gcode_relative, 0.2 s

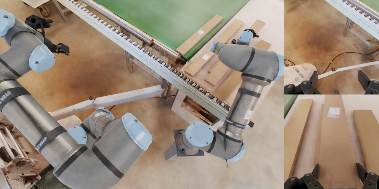R 728 -850 58, 45 -45 -77, -71 -71 0, 82. L 367 368 423, 46 1 -89, 2 -100 0, 88. Camera -166 -24 962, 48 -1 -88, -4 -100 -1

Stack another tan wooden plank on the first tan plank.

T1 G91 G1 X2.1 Y1.8 Z-9.7 A0.0 B0.0 C0.0 S42.2
